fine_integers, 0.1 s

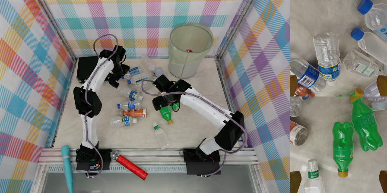R 250 -101 187, 29 8 -95, 38 -92 4, 90. L 427 155 168, 17 -7 -98, 84 -51 19, 91. Camera -159 -1 970, 50 1 -87, 0 -100 -2
25030,-10137,18671,-30255,-6114,-4798,9033,42713,15532,16764,26022,14662,1691,9092

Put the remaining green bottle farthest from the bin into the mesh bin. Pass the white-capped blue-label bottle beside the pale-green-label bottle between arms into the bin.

23049,-11233,15258,-31763,-6588,-2921,9121,41609,15354,15090,26508,15673,818,9188
